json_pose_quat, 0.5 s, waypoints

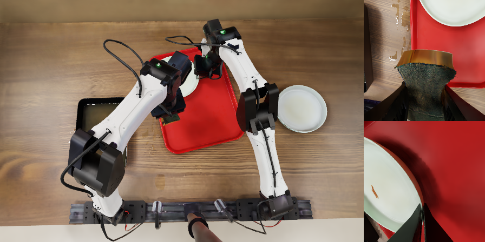R 487 -41 24, -5 36 -93, 1 -93 -36, 3. L 305 67 134, 0 -1 -100, 30 -95 1, 45. Camera 32 30 894, 30 -1 -95, -2 -100 0
{"right": {"position": [0.487, -0.041, 0.024], "rotation": [0.181, -0.983, -0.007, 0.022], "gripper": 0.003}, "left": {"position": [0.305, 0.067, 0.134], "rotation": [0.004, 0.988, 0.154, -0.002], "gripper": 0.045}}

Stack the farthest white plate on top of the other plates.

{"right": {"position": [0.469, -0.048, 0.084], "rotation": [0.184, -0.983, -0.010, 0.008], "gripper": 0.000}, "left": {"position": [0.305, 0.067, 0.135], "gripper": 0.041}}
